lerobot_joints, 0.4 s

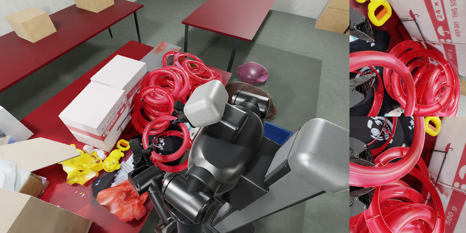R joints 9 -23 15 -148 8 83 13, 414 -199 155, 70 11 -70, 40 -88 26, 41. L joints 9 13 -10 -135 1 62 -31, 425 54 157, 60 -60 -53, -64 -75 14, 63. Camera -45 357 1104, 38 -49 -79, -79 -61 0
{"right_j1.pos": 8.9, "right_j2.pos": -22.9, "right_j3.pos": 14.6, "right_j4.pos": -148.5, "right_j5.pos": 7.7, "right_j6.pos": 82.8, "right_j7.pos": 13.4, "right_grip.pos": 44, "left_j1.pos": 9.0, "left_j2.pos": 12.7, "left_j3.pos": -9.9, "left_j4.pos": -135.0, "left_j5.pos": 0.9, "left_j6.pos": 62.0, "left_j7.pos": -31.3, "left_grip.pos": 68}

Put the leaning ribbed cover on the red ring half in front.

{"right_j1.pos": 9.2, "right_j2.pos": -22.8, "right_j3.pos": 14.9, "right_j4.pos": -148.6, "right_j5.pos": 8.8, "right_j6.pos": 82.9, "right_j7.pos": 14.5, "right_grip.pos": 25, "left_j1.pos": 7.4, "left_j2.pos": 13.7, "left_j3.pos": -11.6, "left_j4.pos": -133.6, "left_j5.pos": 4.0, "left_j6.pos": 61.9, "left_j7.pos": -27.6, "left_grip.pos": 67}
